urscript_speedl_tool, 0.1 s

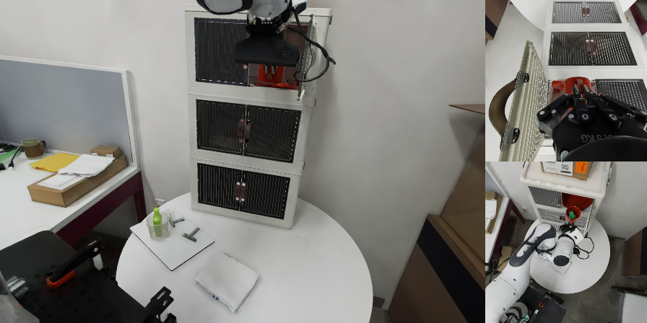R 81 34 729, 19 62 76, -97 0 24, 13. Camera 685, 3 41 91, 100 -6 0

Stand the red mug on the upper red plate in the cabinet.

speedl(in_tool([-0.097, 0.007, 0.134, 0.00, 0.00, 0.00]), a=5)
rq_move(255)
